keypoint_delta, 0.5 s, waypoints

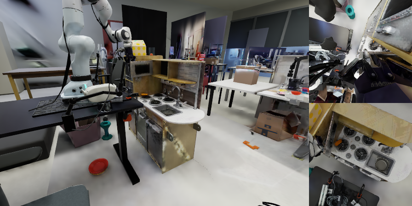R -238 116 1426, 10 99 -5, 66 -2 75, 34. Camera 480, 0 34 94, 100 0 0

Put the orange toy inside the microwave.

R528417470493500491491502513
